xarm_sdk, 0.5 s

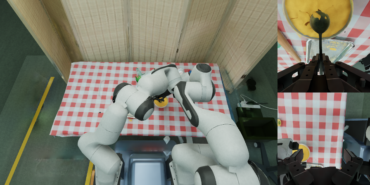R 329 -245 309, 0 0 -100, -100 -2 0, 85. L 461 -64 110, -8 66 -75, -99 -11 0, 5. Camera -182 40 1256, 51 1 -86, 2 -100 0
right.set_servo_cartesian([329.2, -245.2, 308.7, 179.8, 0.2, -88.9])
right.set_gripper_position(849)
left.set_servo_cartesian([461.3, -64.5, 110.2, 179.8, 41.7, -83.7])
left.set_gripper_position(52)

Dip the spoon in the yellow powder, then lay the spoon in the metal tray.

right.set_servo_cartesian([329.6, -243.7, 309.1, 179.9, 0.2, -88.7])
left.set_servo_cartesian([460.5, -35.9, 132.3, 179.9, 31.8, -87.9])
left.set_gripper_position(1)
